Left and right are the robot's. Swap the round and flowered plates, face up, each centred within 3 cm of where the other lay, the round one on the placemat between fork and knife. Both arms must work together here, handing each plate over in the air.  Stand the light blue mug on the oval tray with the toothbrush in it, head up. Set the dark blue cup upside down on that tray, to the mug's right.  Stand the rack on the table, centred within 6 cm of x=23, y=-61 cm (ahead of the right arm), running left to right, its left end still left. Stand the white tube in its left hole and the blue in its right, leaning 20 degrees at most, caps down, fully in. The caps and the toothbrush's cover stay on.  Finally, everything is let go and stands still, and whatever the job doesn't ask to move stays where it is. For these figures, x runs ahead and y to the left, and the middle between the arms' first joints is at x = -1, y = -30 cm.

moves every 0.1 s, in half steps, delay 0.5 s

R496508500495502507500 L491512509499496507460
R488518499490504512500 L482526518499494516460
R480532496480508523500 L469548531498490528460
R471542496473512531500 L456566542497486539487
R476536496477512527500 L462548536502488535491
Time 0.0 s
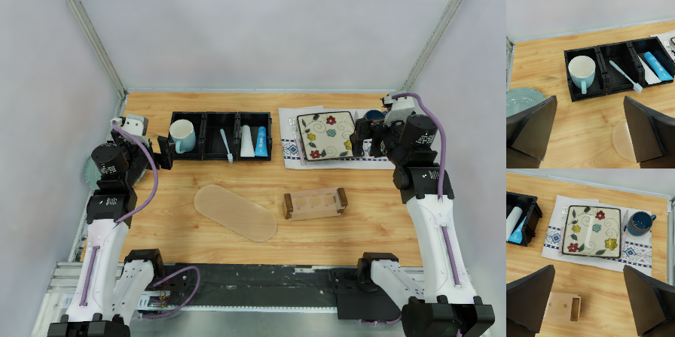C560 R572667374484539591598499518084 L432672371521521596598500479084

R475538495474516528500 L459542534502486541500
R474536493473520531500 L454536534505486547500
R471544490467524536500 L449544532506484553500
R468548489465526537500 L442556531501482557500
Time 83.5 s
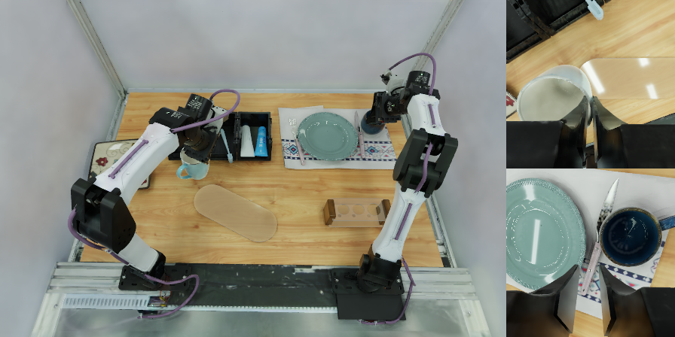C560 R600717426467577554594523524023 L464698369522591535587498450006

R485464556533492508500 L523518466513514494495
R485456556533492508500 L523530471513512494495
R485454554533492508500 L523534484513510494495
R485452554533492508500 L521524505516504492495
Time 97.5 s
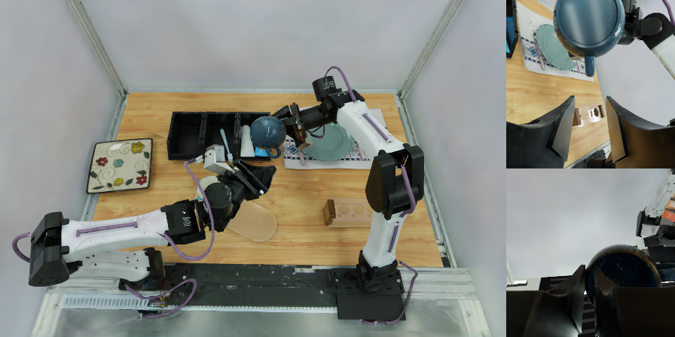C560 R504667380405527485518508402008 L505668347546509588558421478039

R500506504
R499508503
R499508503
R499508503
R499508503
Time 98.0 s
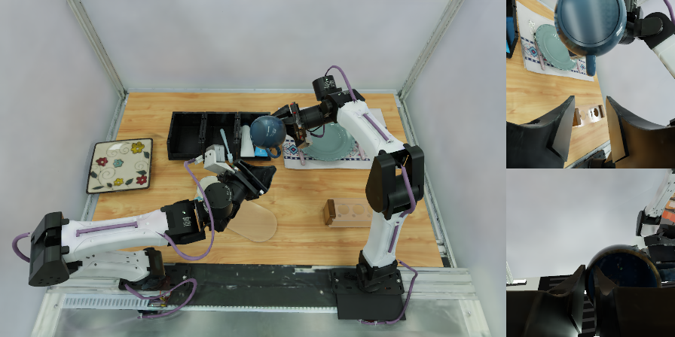C560 R504667380405527485518509402008 L505668347547509588558421478039

R499508503
R499508503
R499508503 L503498516504498498500
R499506503 L505496533505496497500
R499504503 L511494541507496496500
L512490543507496496500
L511482526507500496500
L512474521506502495500
L512474519506502495500
L511478522506500495500
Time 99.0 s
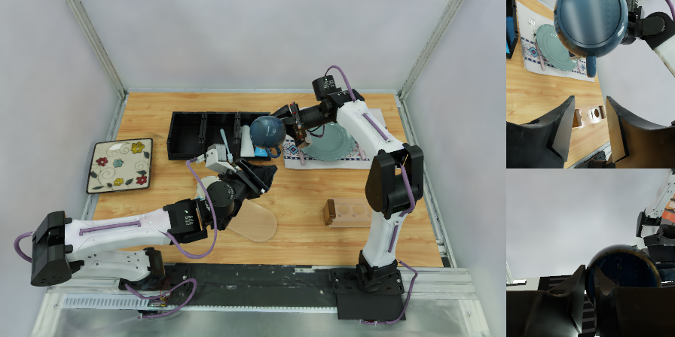C560 R504667381405527485518509402008 L506670351545510589558422479039

L509484518505500497500
L508486516505502497500
L508482516505502497500
L507480519507500496500
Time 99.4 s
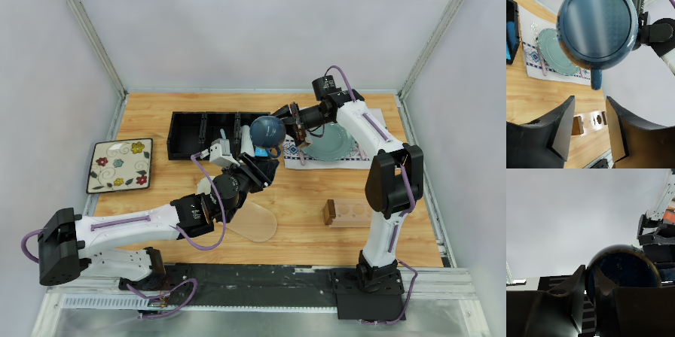C560 R504667381405527485518510402008 L508670355545509589558421479039

L509482518505500497500
L506482513505500497500
L502480508505500497500
L500480504507500496500
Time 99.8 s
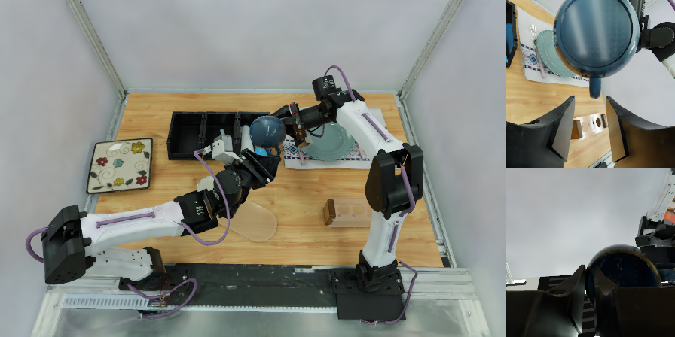C560 R504667381405527485518510402008 L509670357545509589558421479039

L498482505505500497500
L498482505505500497500
L498484505505500497500
L499484503
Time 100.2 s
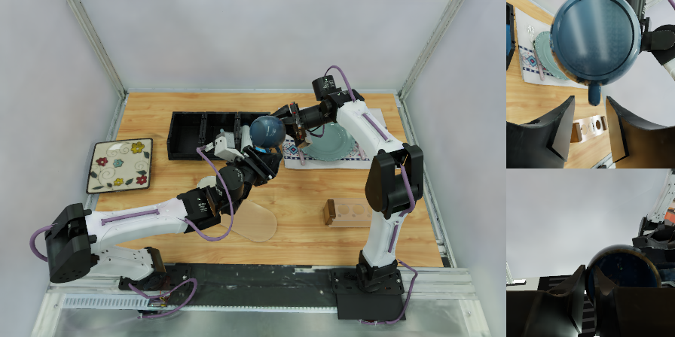C560 R504667381405527485518510402008 L510670358545509589558421479039

L500486500
L500490500504500498461
L500494500502500499461
L498496501500500500473
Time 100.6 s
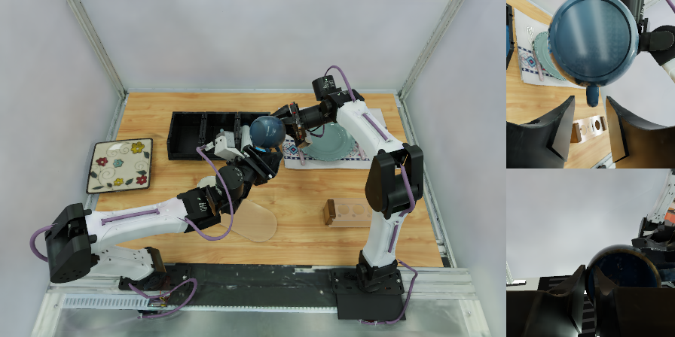C560 R504668381405528485518510402008 L510670359545509589558421478039

L501496497501500497488
L501496497501500497488
L501496497501500497488
L500496500
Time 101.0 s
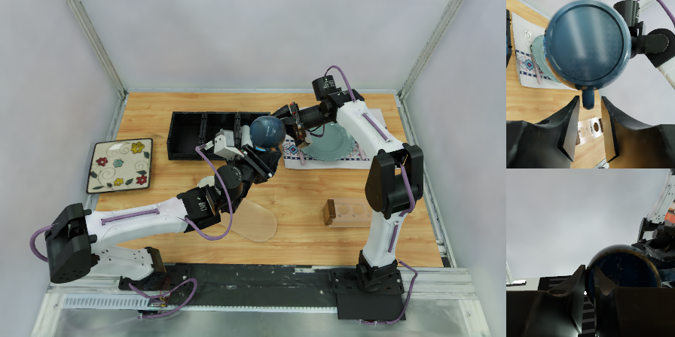C560 R504667381405527485518509402008 L510669359545507589558422477013

L500496500
L500496500
L500496500
L500496500
L500496500
L500496500
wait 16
R500502500500500500517
R500502500500500500517
R500502500500500500516
L500504500
L497508499
L497510499496500506490
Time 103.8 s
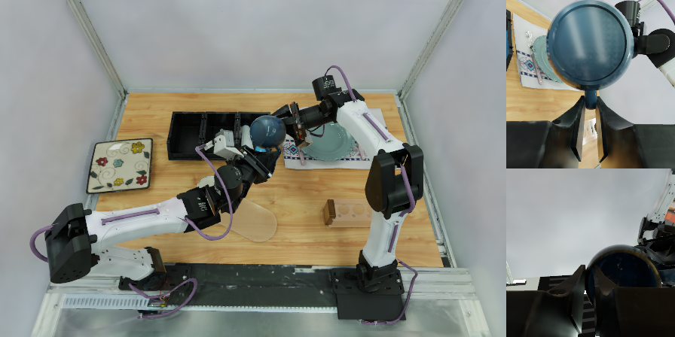C560 R504667381405527485518510402008 L510669359545507589557421477013

L499510498496500506490
L499510498498500505490
L499508498
R513498500
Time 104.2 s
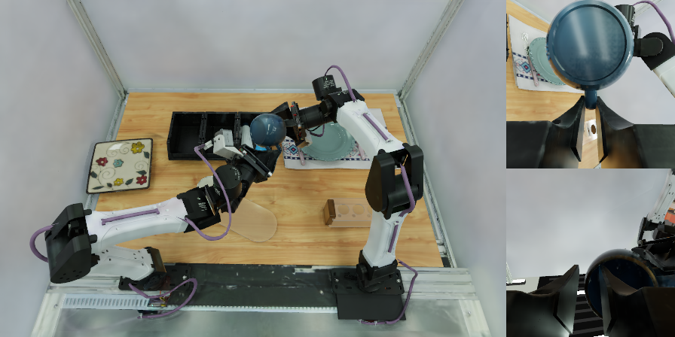C560 R504667381405527485518510402024 L510667359545504589555420476013

R523496502
R538492504
R551486508
R560490508500500500500 L500510496498504510490
R562492503500498500500 L502520490497506517490
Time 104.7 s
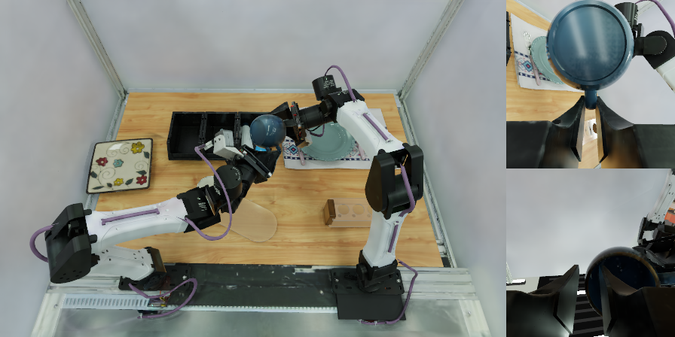C560 R504667381405527485518510402024 L510668359545506589557421477013

R556510497513496494500 L503540479495512531490
R553522498527496491500 L502554468494516543490
R551536499539496485500 L499568458491522554490
R546548502546494480500 L498568452491524554490
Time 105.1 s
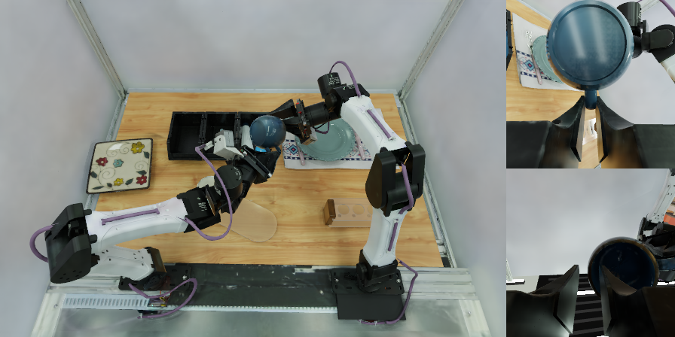C560 R509666383405529487517513402024 L510669359545507589557421477013

R542558504550492475500 L491560451493526553490
R543564506551492473500 L486554449494526552490
R546568508553492472500 L481550449494526552490
R549570509552492470500 L476546447494526552490
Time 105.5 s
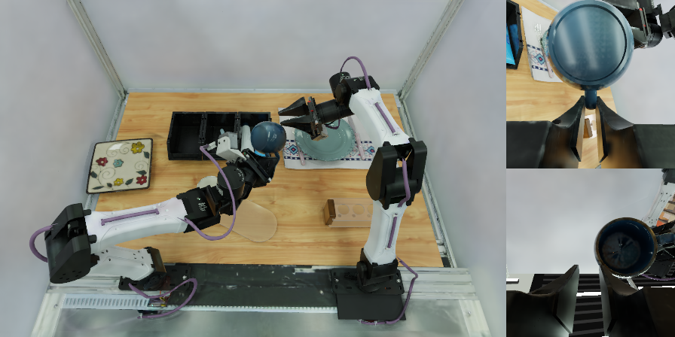C560 R517667384406532489518522404024 L510677356547518586568431477013

R553564512557492470500 L470546448494526552490
R555558513560490468500 L464546449494526552490
R560552513561488465500 L456544448493528553490
R563544514563488465500 L452542448493528553490
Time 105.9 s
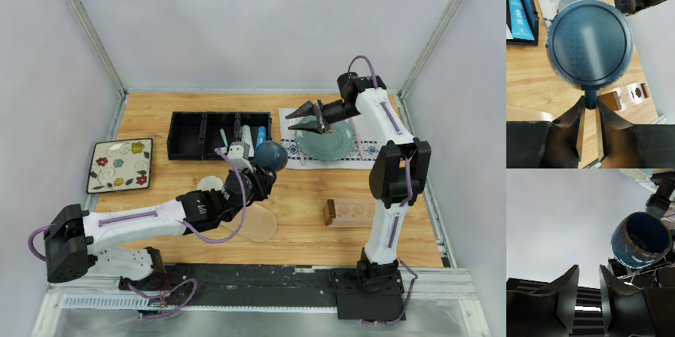C560 R522675386410543495524539411024 L508688349551536578581449471013

R565540515562486463500 L447540446492530551490
R567542514559486462500 L439540445492530551490
R570542519558484460500 L439550448491528549490
R571544518556484459500 L439558452493526548490
